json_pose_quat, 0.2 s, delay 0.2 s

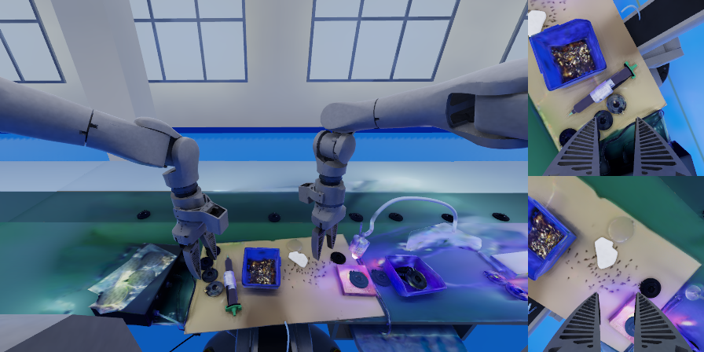R 240 -158 91, -5 -5 -100, 64 -77 0, 61. L 174 194 102, -3 -6 -100, -92 38 0, 61. Base. Camera -243 25 602, 89 0 -46, 0 -100 0
{"right": {"position": [0.240, -0.158, 0.091], "rotation": [0.013, 0.940, 0.340, -0.031], "gripper": 0.061}, "left": {"position": [0.174, 0.194, 0.102], "rotation": [0.030, 0.556, -0.830, 0.017], "gripper": 0.061}, "base": [0.000, 0.000, 0.000]}

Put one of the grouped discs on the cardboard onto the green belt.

{"left": {"gripper": 0.063}, "base": [0.020, 0.003, 0.000]}
